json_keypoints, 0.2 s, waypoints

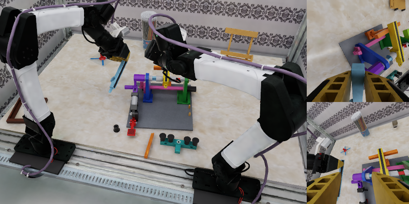R 286 -32 258, 81 40 -43, 16 -86 -49, 47. L 349 119 169, 23 -51 -83, -27 -85 45, 18. Camera -433 -181 755, 69 17 -70, 23 -97 -1
{"right": {"points": [189.3, -80.0, 309.5, 280.9, -3.2, 274.4, 291.9, -60.8, 241.5]}, "left": {"points": [320.7, 179.6, 268.9, 343.5, 102.7, 177.7, 353.6, 135.0, 160.8]}}

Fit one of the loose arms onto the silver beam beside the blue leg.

{"right": {"points": [181.0, -71.2, 305.2, 273.7, 7.1, 276.5, 284.7, -48.7, 239.7]}, "left": {"points": [330.9, 150.5, 301.3, 355.8, 66.5, 218.6, 364.4, 81.5, 208.4]}}
